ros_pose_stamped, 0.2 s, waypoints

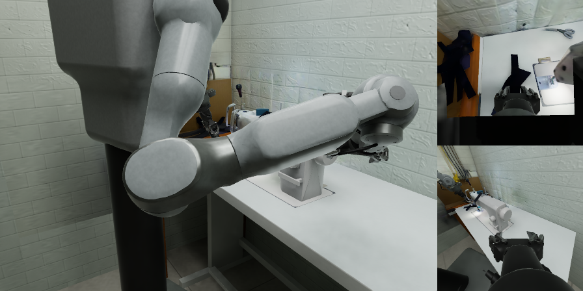R 292 -446 207, 74 33 -59, 40 -92 -1, 89. L 617 222 45, 37 -14 -92, -43 -90 -3, 41. Camera -482 -644 483, 75 58 -31, 61 -79 0
right_pose: {position: {x: 0.2923, y: -0.4461, z: 0.2070}, orientation: {x: -0.874, y: -0.177, z: -0.443, w: 0.098}}
right_gripper: {position: 0.0894}
left_pose: {position: {x: 0.6166, y: 0.2221, z: 0.0453}, orientation: {x: 0.955, y: -0.218, z: 0.198, w: 0.028}}
left_gripper: {position: 0.0405}

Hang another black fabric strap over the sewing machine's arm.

left_pose: {position: {x: 0.6144, y: 0.2216, z: 0.0686}, orientation: {x: 0.937, y: -0.214, z: 0.275, w: 0.039}}
left_gripper: {position: 0.0376}
